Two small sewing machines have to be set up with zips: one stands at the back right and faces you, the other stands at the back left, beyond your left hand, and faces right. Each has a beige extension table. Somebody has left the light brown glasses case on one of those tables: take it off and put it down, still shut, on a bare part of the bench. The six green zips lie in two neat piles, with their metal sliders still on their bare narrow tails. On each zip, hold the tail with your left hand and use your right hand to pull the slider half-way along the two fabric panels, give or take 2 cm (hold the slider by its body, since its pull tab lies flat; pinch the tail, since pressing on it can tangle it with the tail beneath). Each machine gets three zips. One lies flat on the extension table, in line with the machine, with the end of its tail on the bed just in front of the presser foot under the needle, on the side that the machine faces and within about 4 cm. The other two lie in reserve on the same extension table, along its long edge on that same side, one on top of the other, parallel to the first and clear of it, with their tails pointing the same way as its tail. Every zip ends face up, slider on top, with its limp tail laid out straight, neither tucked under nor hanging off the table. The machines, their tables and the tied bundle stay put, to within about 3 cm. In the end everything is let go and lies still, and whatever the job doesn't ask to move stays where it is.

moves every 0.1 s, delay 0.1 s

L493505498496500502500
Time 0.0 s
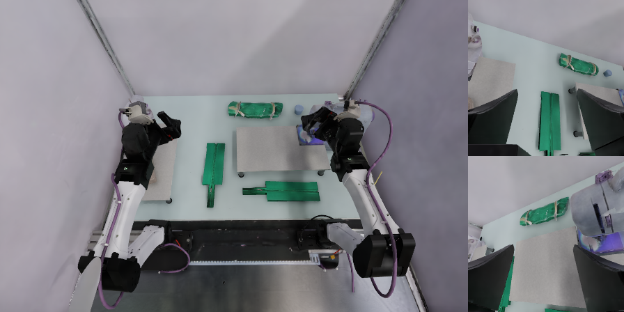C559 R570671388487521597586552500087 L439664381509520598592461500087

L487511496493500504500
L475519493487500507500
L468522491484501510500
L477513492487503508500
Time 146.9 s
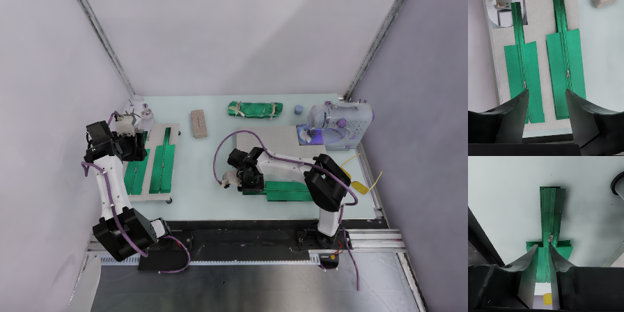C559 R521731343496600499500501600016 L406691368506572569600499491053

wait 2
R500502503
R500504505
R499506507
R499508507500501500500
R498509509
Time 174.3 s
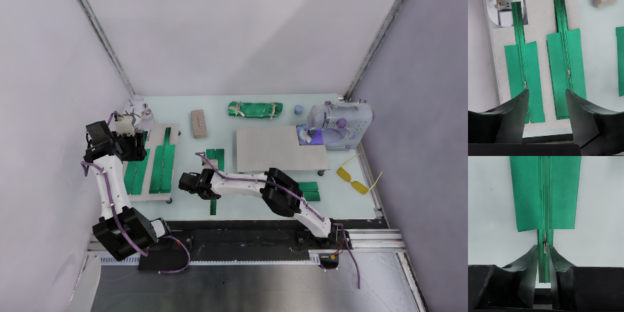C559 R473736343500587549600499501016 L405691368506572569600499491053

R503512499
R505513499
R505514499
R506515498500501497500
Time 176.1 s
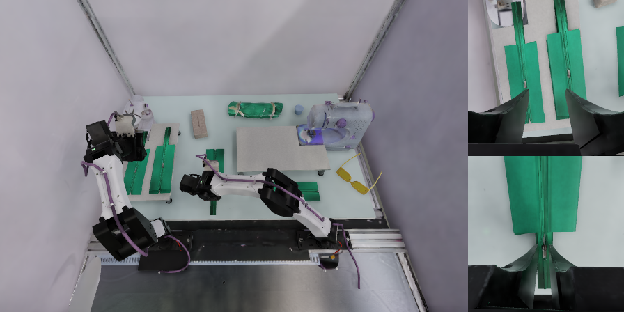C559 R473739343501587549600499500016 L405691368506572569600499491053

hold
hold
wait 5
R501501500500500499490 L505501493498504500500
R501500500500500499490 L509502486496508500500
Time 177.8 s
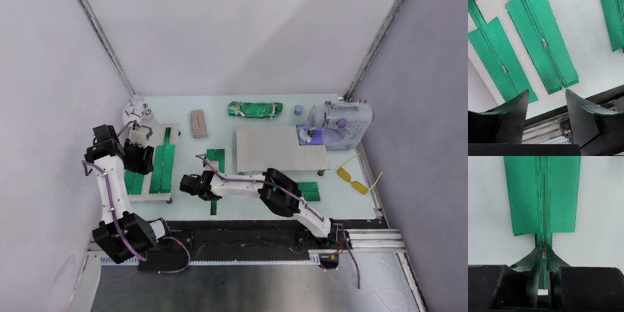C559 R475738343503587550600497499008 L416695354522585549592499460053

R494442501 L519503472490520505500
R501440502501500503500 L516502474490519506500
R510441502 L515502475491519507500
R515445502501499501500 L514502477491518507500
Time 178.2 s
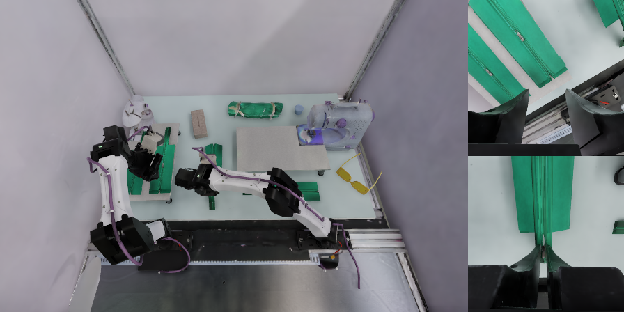C559 R473727344503587550600497499008 L422696348527589536582498443053

R522442505502498503500 L513502477492518508500
R528438509504497505500 L512502478492517508500
R532437513505496507500 L511502478492517508500
R538442515505496506500 L511503478492517508500
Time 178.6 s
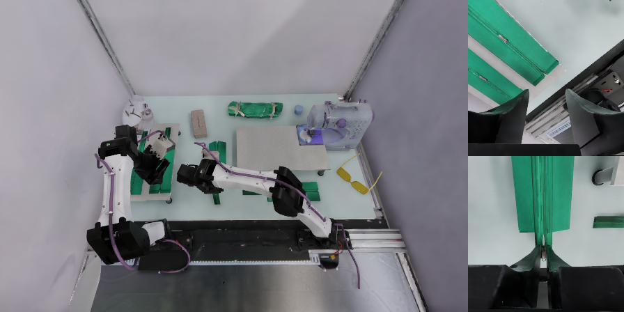C559 R479719344505587549600494500008 L427697344527593527571499430053

R539451516505495505500 L510504478491517509500
R537459514505494504500 L509504479491516509500
R536462515506494505500 L509505479491516509500
R535461515507494506500 L508506479491516510500
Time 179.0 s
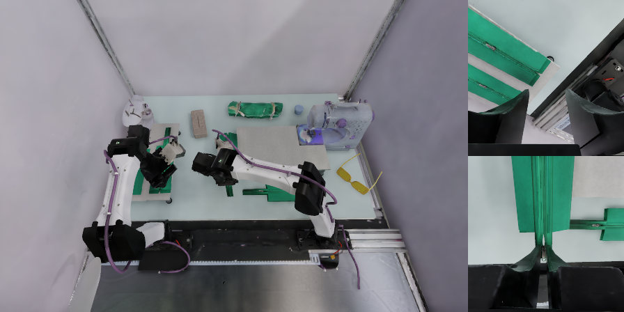C559 R493710347505586550600493502008 L431698341524595518559501419053

R533462515507494507500 L507506480491516510500
R533462516508494508500 L507508480491518511500
R533463517508493508500 L508509479490520513500
R529467515507494507500 L509511479490522514500
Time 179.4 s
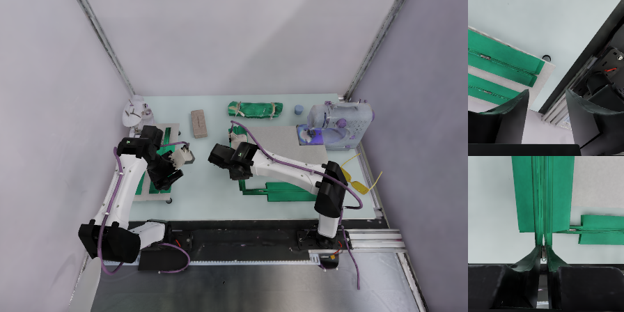C559 R505704351503585553600493505008 L435698339519597512545502411053

R523470513507494507500 L508512479490523516500
R512475509505494507500 L506513480491523517500
R506481506504494506500 L504513481491523518500
R500482504504495506500 L502512483492523518500
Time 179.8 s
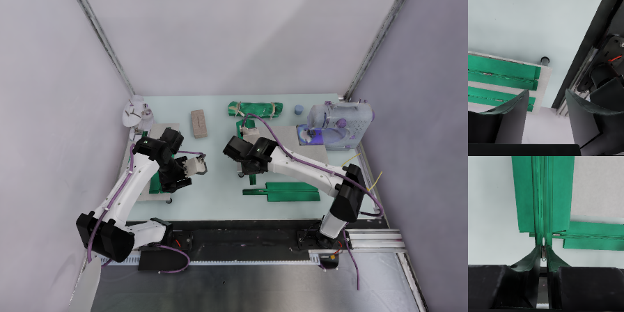C559 R514699354501583555599493508008 L442700337511599506522504402053

R498484503504496507500 L501512485493523519500
R496483502503497507500 L500511486495523519500
R496483502503498508500 L500511487496523520500
R495482503504498508500 L501509489497523520500
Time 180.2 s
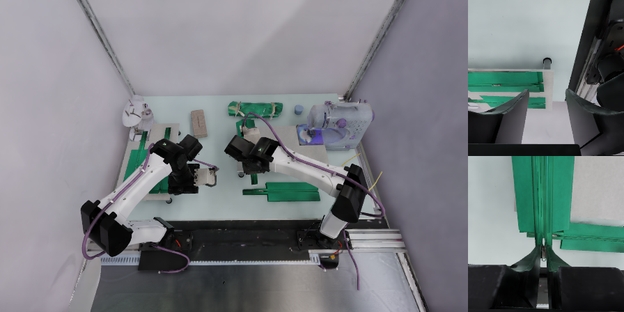C559 R515699354501583555599492510008 L447703335499600503498503400053

R496482503504498508500 L501509491498523520500
R496483503503499507500 L503508493500523520500
R497489502502499505500 L503507494501524520500
R498496501 L506506496503524519500
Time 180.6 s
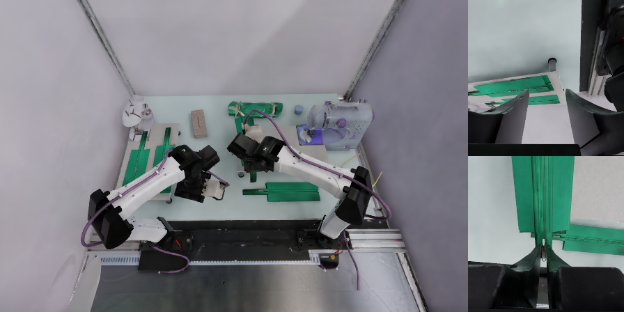C559 R514695355496582558599498511008 L452705333487599506475502403053

R497501501 L508505497504524519500
R498501500 L510505499505523519500
L512504500506523519500
L515502502508523518500
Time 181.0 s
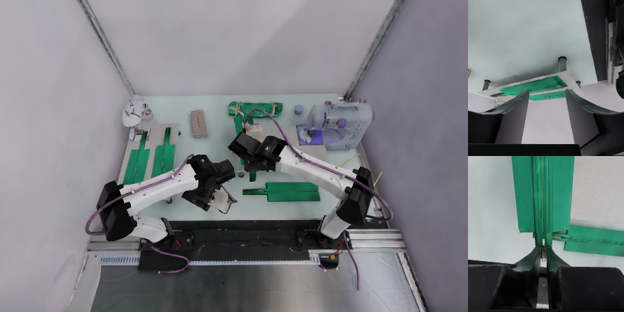C559 R514695355494581558599499511008 L459707332477596514452502412053

L518500504509524517500
L522497506511524516500
L525494508512524515500
L531492510513524513500
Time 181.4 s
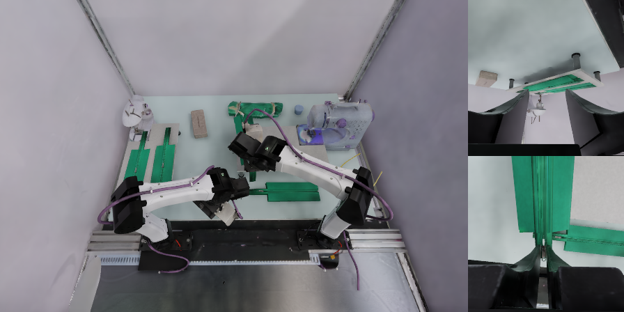C559 R514695355494581558599499511008 L467709331470592527433500425053

L534490511514525513500
L537489512515525512500
L540488513516525512500
L542487513516524511500
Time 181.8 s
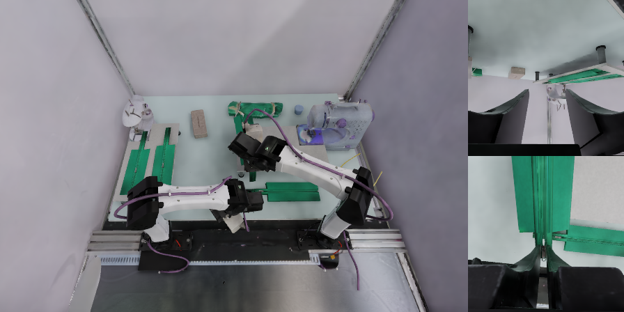C559 R514695355494581558599499511008 L479709332471586543418501442053

L544486514517524511500
L534487512514519510500
L534486512514518509500
L536485512514518509500
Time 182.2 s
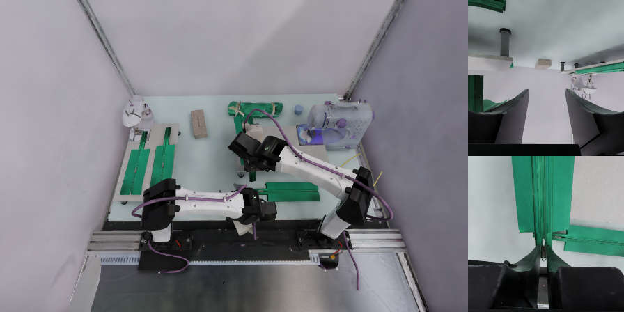C559 R514695355494581558599499511008 L492709334476579557409502459053

L537484511514518509500
L536486510514517508500
L531486509513515508500
L526486508512513507500
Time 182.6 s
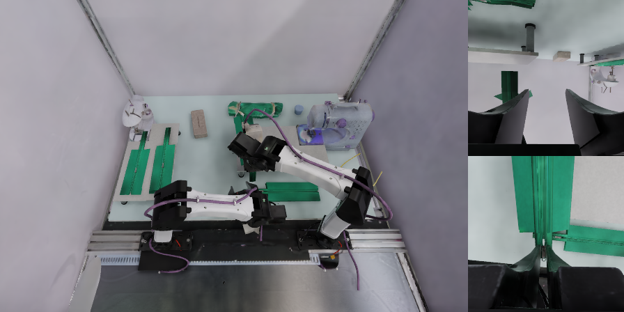C559 R514695355494582558599499511008 L503707337483573566404503472053

L522487507511511507500
L517488507510509507500
L514489506509508507500
L512489505508507506500
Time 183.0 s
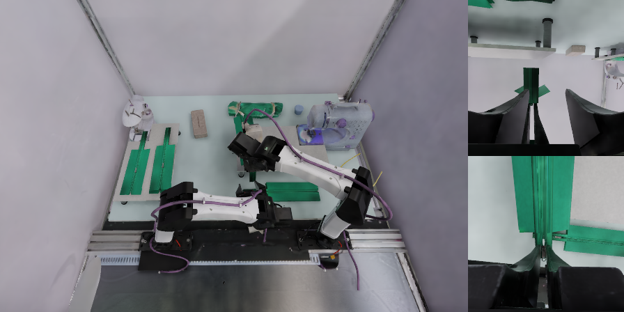C559 R514695355494582558599499511008 L510706338488569571402504480053

L511489504508507506500
L510489504508507506500
L507490503507506506500
L507491503507505506500
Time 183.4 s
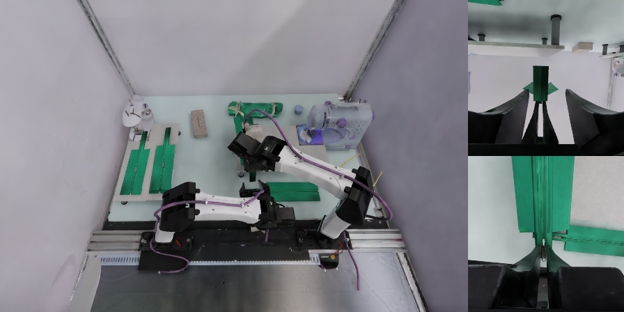C559 R514695355494582558599499511008 L513706339490567573401504484053

L507491503507505506500
L506491503507504506500
L503491502507504506500
L501491502506503506500
